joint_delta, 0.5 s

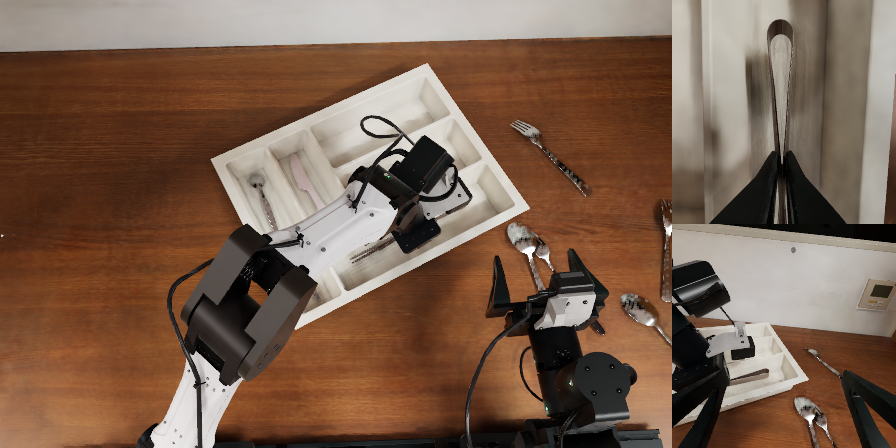R joints 3 1 2 -5 0 -6, 243 -238 196, 100 4 -8, 4 -99 10, 94. L joints -44 127 96 -36 5 19, 360 -113 41, 18 -33 -93, -89 -45 -1, 8. Camera 27 35 894, 37 -2 -93, -3 -100 0

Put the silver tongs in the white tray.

L501511490517510506492
